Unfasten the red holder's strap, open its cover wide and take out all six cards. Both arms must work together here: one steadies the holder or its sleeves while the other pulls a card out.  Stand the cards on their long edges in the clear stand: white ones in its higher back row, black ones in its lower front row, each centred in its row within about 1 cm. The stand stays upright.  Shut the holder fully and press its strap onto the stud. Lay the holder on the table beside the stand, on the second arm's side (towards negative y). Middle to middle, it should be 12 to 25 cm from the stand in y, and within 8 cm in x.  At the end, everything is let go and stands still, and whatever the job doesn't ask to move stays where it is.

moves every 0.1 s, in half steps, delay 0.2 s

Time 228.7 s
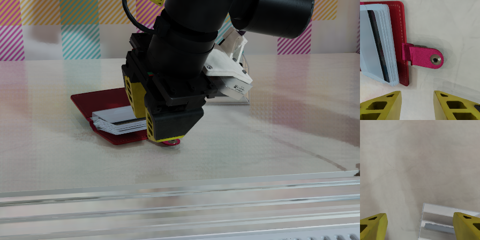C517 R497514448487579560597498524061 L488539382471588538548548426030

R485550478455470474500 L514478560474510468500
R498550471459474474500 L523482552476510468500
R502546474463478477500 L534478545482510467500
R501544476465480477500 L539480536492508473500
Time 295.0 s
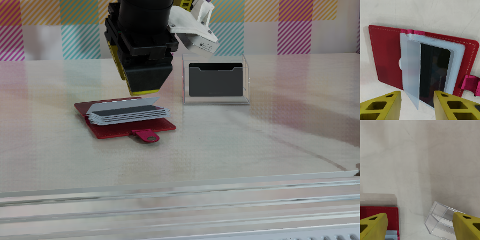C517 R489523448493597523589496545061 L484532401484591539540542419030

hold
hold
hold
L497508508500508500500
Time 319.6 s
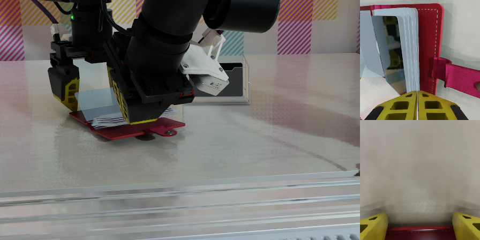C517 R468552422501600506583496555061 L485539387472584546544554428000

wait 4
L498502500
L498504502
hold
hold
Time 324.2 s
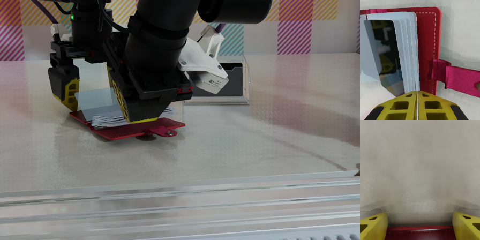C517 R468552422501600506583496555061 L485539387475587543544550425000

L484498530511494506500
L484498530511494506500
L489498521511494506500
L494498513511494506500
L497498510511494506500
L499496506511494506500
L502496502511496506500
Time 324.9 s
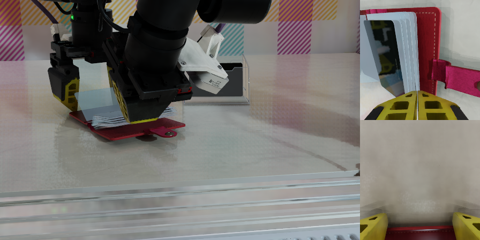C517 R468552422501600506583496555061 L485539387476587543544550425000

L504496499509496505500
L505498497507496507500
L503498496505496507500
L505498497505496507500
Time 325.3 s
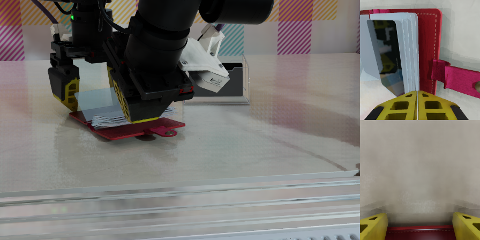C517 R468552422501600506583496555061 L486539387475586545545551427000

L504500503505496505500
L503500508505498505500
L501500510505498505500
L501500510505498505500
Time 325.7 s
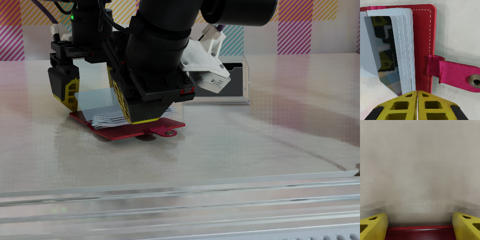C517 R468552422501600506583496555061 L486538386475586544545551427000

L501500510505498505500
L501500510505498505500
L501500510505498505500
L503502508505498505500
L501502506503498505500
hold
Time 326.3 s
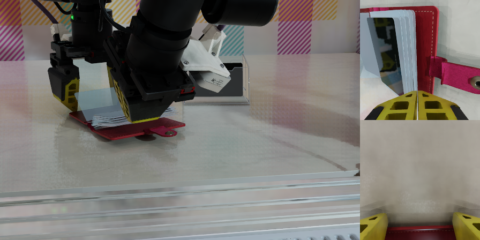C517 R468552422501600506583496555061 L486538386474585546545552428000

hold
hold
hold
hold
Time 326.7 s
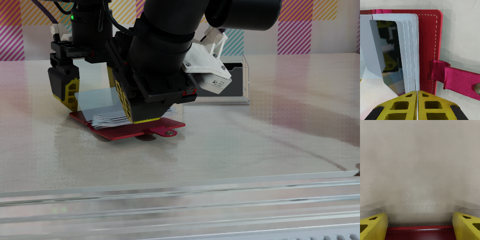C517 R468552422501600506583496555061 L486538387472584547544554429000

hold
L502496500507508491514
L503490505515516482507
L501486504520524471507
L505474507522532461500
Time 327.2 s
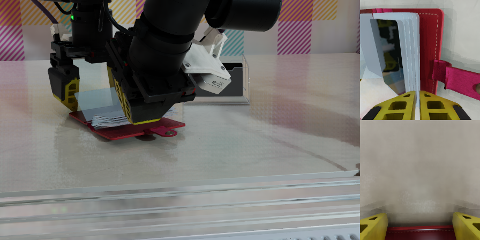C517 R468552422501600506583496555061 L485539387473583548544555429009

L514468514521536452513
L525464524522536446511
L532464531517534440516
L536468531511534437511
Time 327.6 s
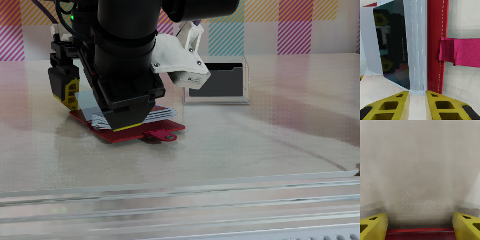C517 R468552422501600506583496555061 L480538385489582556542555428017

L541474524503532434506
L546476515497532433500
L549478511491530434500
L550478507485528435500
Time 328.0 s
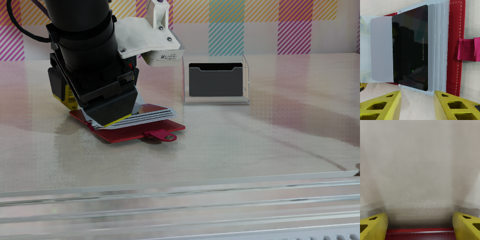C517 R468552422501600506583496555061 L477537389514581557549545425030

L550478503483524437500
L549476499482524439500
L547476494487522448500
L546476492490522456500
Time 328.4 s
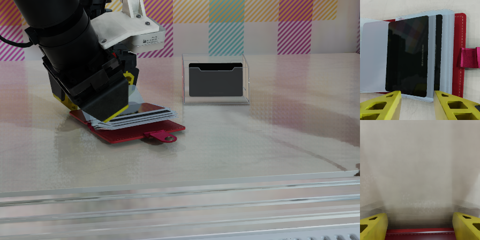C517 R468552422501600506583496555061 L476538392533581548556524421030

L544478492497520465500
L539482495502518472500
L535484499507516477500
L528488502507514479500
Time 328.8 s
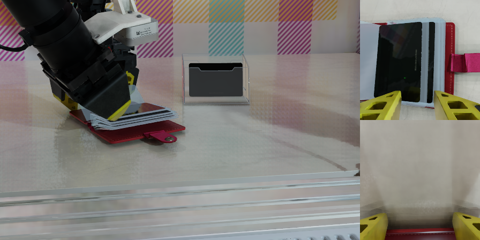C517 R468552422501600506583496555061 L478538391542581541555512418030

L526488502509512481500
L526488504508512483500
L526486502508512483500
L524486501508512485500
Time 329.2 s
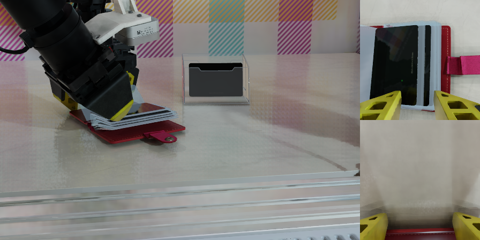C517 R468552422501600506583496555061 L478539391544580540555511417030

L524486501508512485500
L524486501508512485500
L522486501508512485500
L518486502506508487500
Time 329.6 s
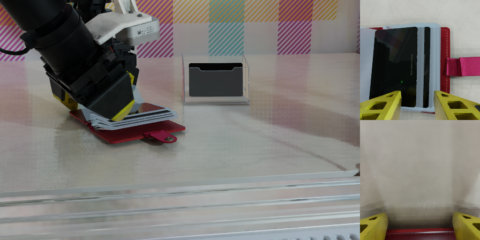C517 R468552422501600506583496555061 L479539391546579540554511417030

L515484508507506491500
L513482510507502493500
L507486509505500495500
L503490506
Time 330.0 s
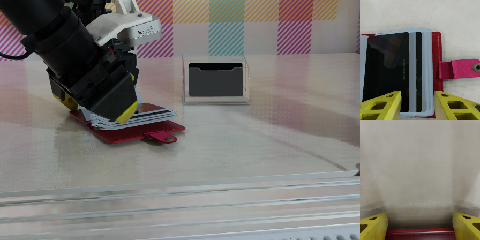C517 R468552422501600506583496555061 L481538390551577539551510415030

L501492504
L500494502
L500494502
L500494502
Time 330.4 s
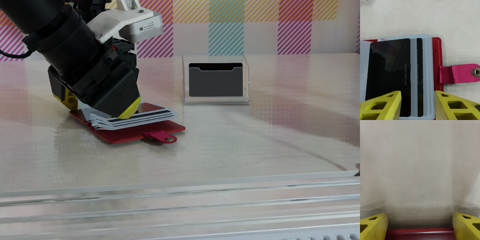C517 R468552422501600506583496555061 L481538391552576540551510415030

L500496502
hold
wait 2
R501492504498502498510 L502496498511500508494
R499484510498500498510 L506492497524500515494
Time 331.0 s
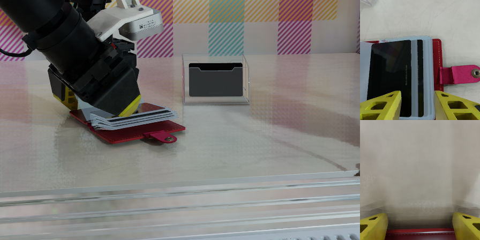C517 R468552422501600506583496555061 L481537391552575540551510415030

R498454512500502500528 L508492497533498523486
R496434518504502501523 L504496499539496526490
R499442518504502501512 L493502505531494523495
R509442507 L486506510535492525493
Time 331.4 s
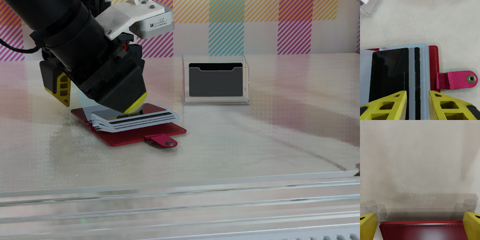C517 R468546420502600503583497555092 L485535389549573547548522415015

R525448491499502494500 L488506512539492526493
R538454473497502494500 L491512509542494530490
R540448461500502498500 L488518512544492532494
R545456452500502500500 L484518516535492527500
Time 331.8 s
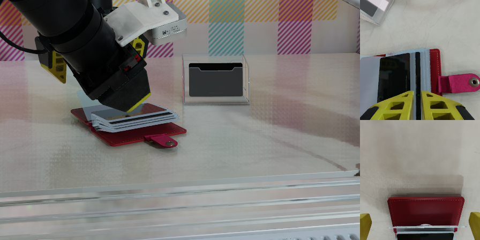C517 R470540419504600502583496556092 L486535389544570557546537419003

R512446471510504516500 L482512516524492517500
R486450498515506524500 L484506516515492510500
R476468513517508525500 L487508508511494510500
R475484519515508522500 L485514504507494511500
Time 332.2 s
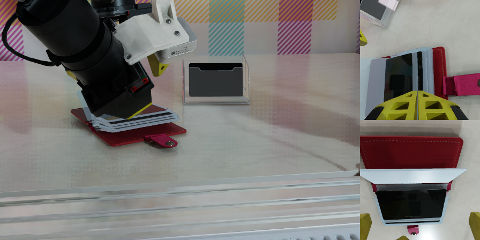C517 R482537405515599493580491559092 L486536389538564567543552426000

R475496521515508520500 L486516502505496511500
R468496526515508520500 L488516500503498508500
R464490529517508523500 L492510499501498506500
R461486533517508523500 L496504499
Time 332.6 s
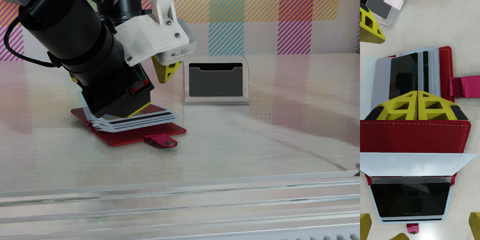C517 R484541404516598493580491559092 L485536390535564569543554428000

R465486531517508523500
R465484533515508520500
R467484532515508520500
R465482533515508520500
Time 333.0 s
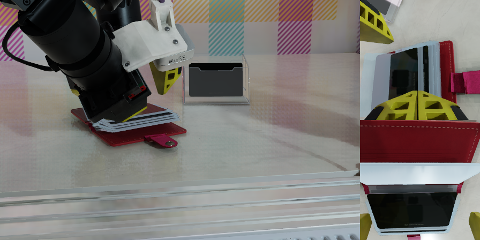C517 R484545403515599493581492559092 L484537390533564570542556429000

R467482532516508518500
R467478532516508518500
R469476532516508518500
R472474530514508518500
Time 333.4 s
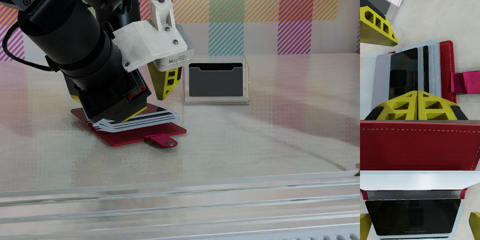C517 R483546404513599494581493558092 L484537390533564570542556429000

R472474530514508516500
R473474531514508516500
R476474529512506514500
R481474524510506512500
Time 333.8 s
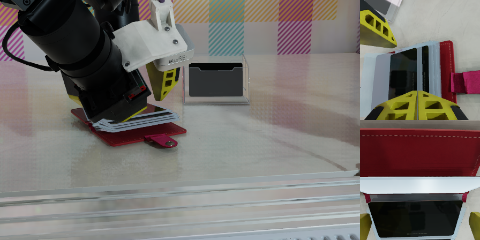C517 R482546404511599495582494557092 L484537390533564570542556429000

R487480518507504509500
R490486515505502505500
R494492511
R497496508
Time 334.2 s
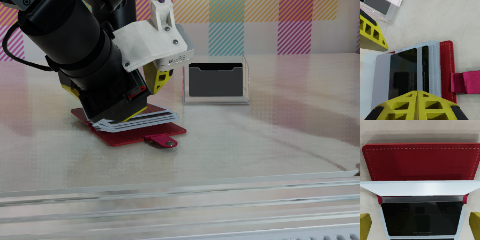C517 R479543406506600498583497556092 L484537390533564570542556429000

R503502505
R506504503
R506504503
R504504503
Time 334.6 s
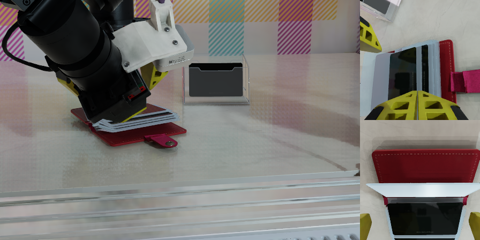C517 R478542406504600499583497556092 L484537390533564569542556428000

R504504503
R504504501
R504504501 L504498501
R504504501
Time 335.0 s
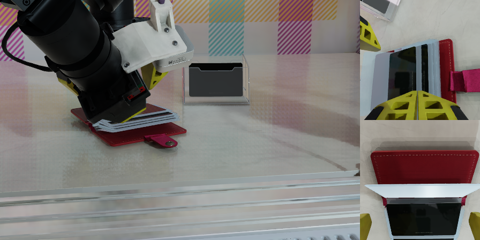C517 R478542407505600499583496556092 L484537390533564569542556429000

R504504501
R504504499
R502504498
R502504498
R502504498
R502504498
R504512501495498495500
R505518505491498493500
R506520503489500492500
R510536497487498490500
R514546488486496488500
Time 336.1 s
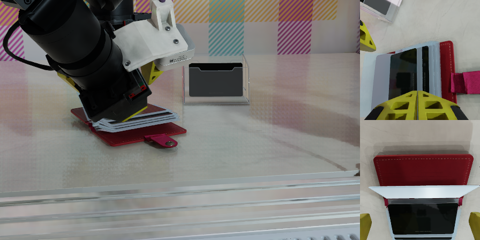C517 R477540409503600500584497555092 L484537390533564569542556429000

R510542483485496490500
R506540483487496492500
R506536485489496494500
R504536486491496495500
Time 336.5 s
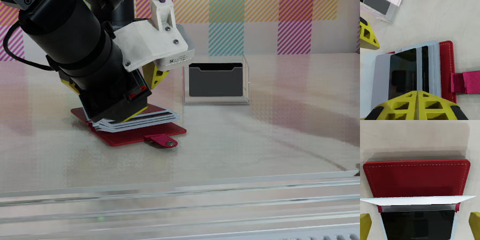C517 R479543410507600498584495555092 L484537390533564569542556428000

R506538487491496495500
R504538486491498495500
R504538486491498495500
R504538486491498495500
R504538486491498495500
R504536486491498495500
R504532486490498497500
R502520488492498499500
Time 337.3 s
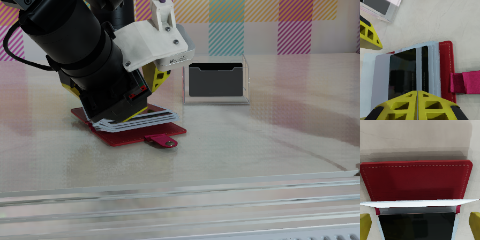C517 R479546409509600497583494555092 L484537390533564569542556428000

R499508492
R498502498
hold
hold
